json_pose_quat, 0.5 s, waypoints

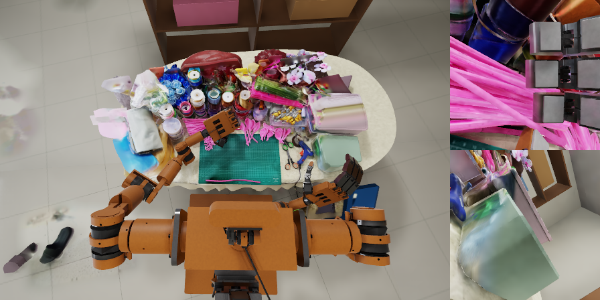R 328 -437 143, 93 -1 -36, 1 100 1, 114, tips -129 -30 147, -226 -162 111, -203 -194 109, -177 -221 95. L 589 28 43, 44 12 -89, 88 -26 40, 9, tips -136 68 120, -112 84 113, -83 104 113, -60 127 101. Camera -3 45 1271, 34 0 -94, 0 -100 0
{"right": {"position": [0.328, -0.437, 0.143], "rotation": [0.564, 0.005, 0.826, 0.000], "gripper": 0.114, "thumb": [-0.129, -0.030, 0.147], "index": [-0.226, -0.162, 0.111], "middle": [-0.203, -0.194, 0.109], "ring": [-0.177, -0.221, 0.095]}, "left": {"position": [0.589, 0.028, 0.043], "rotation": [0.092, 0.763, 0.602, 0.215], "gripper": 0.009, "thumb": [-0.136, 0.068, 0.120], "index": [-0.112, 0.084, 0.113], "middle": [-0.083, 0.104, 0.113], "ring": [-0.060, 0.127, 0.101]}}

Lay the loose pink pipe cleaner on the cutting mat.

{"right": {"index": [-0.225, -0.162, 0.112], "ring": [-0.176, -0.221, 0.095]}, "left": {"position": [0.587, 0.024, 0.053], "rotation": [0.091, 0.763, 0.602, 0.216], "thumb": [-0.136, 0.067, 0.121], "index": [-0.113, 0.084, 0.114]}}
